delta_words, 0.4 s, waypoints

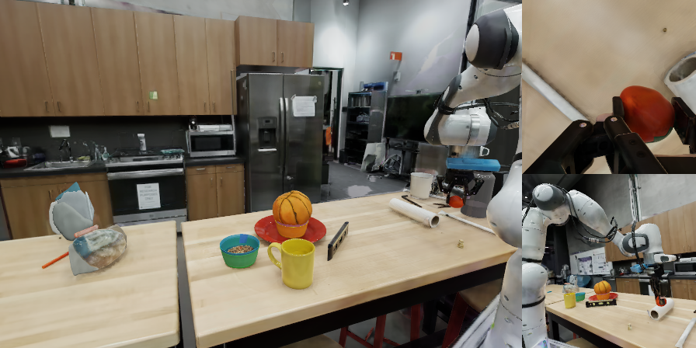R 704 342 930, 2 100 1, -91 1 42, 44. Camera 451, 0 24 97, 100 1 0

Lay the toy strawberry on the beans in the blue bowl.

R left 179 up 45 near 58 tipnear 1 tipleft 1 close 40
